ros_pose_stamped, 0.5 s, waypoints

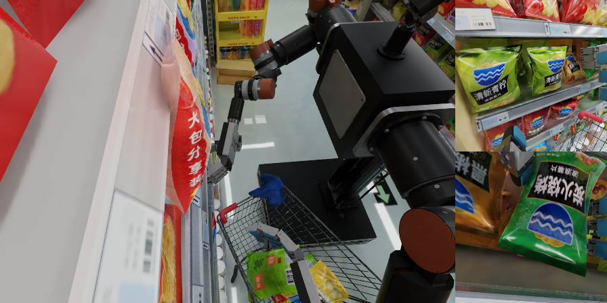R 548 63 -146, 94 -25 -22, -31 -90 -30, 86, tips -100 -47 146, -131 -157 145, -100 -169 142, -70 -182 139. L 389 483 -137, 92 1 -38, 15 -93 33, 144, tips -105 35 147, -157 205 127, -127 222 126, -95 234 127. Camera 484 542 583, -5 -56 -83, -100 9 0
right_pose: {position: {x: 0.5481, y: 0.0628, z: -0.1464}, orientation: {x: -0.750, y: 0.222, z: -0.623, w: 0.019}}
right_gripper: {position: 0.0863}
right_thumb: {thumb_x: -0.0998, thumb_y: -0.0473, thumb_z: 0.1457}
right_index: {index_x: -0.1312, index_y: -0.1570, index_z: 0.1446}
right_middle: {middle_x: -0.1001, middle_y: -0.1692, middle_z: 0.1422}
right_ring: {ring_x: -0.0699, ring_y: -0.1818, ring_z: 0.1393}
left_pose: {position: {x: 0.3894, y: 0.4825, z: -0.1372}, orientation: {x: 0.817, y: 0.154, z: 0.548, w: 0.097}}
left_gripper: {position: 0.1444}
left_thumb: {thumb_x: -0.1045, thumb_y: 0.0355, thumb_z: 0.1471}
left_index: {index_x: -0.1571, index_y: 0.2048, index_z: 0.1270}
left_middle: {middle_x: -0.1269, middle_y: 0.2216, middle_z: 0.1261}
left_ring: {ring_x: -0.0945, ring_y: 0.2343, ring_z: 0.1269}

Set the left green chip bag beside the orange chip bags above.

right_pose: {position: {x: 0.5528, y: 0.0633, z: -0.1480}, orientation: {x: -0.753, y: 0.224, z: -0.619, w: 0.021}}
right_gripper: {position: 0.0845}
right_thumb: {thumb_x: -0.0997, thumb_y: -0.0455, thumb_z: 0.1463}
right_index: {index_x: -0.1310, index_y: -0.1567, index_z: 0.1446}
right_middle: {middle_x: -0.1005, middle_y: -0.1698, middle_z: 0.1422}
right_ring: {ring_x: -0.0691, ring_y: -0.1804, ring_z: 0.1393}
left_gripper: {position: 0.1445}
left_thumb: {thumb_x: -0.1045, thumb_y: 0.0354, thumb_z: 0.1471}
left_middle: {middle_x: -0.1268, middle_y: 0.2214, middle_z: 0.1262}
left_ring: {ring_x: -0.0947, ring_y: 0.2345, ring_z: 0.1268}
